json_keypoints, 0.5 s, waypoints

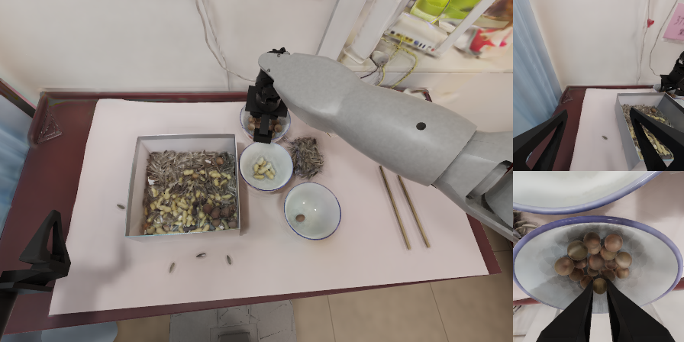R 692 -98 54, 23 -6 -97, 19 98 -1, 19. L 378 295 244, 99 1 -14, 1 -100 0, 89. Camera 298 3 603, 38 -11 -92, -6 -99 10
{"right": {"points": [663.4, -91.4, 170.2, 687.8, -117.1, 53.9, 695.3, -79.1, 53.6]}, "left": {"points": [258.9, 294.3, 261.1, 378.0, 240.4, 244.3, 377.4, 349.4, 244.2]}}

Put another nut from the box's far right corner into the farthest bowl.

{"right": {"points": [659.4, -84.4, 193.7, 682.6, -116.3, 77.5, 692.4, -65.4, 77.0]}, "left": {"points": [258.9, 294.4, 261.0, 378.0, 240.7, 244.0, 377.3, 349.6, 244.0]}}
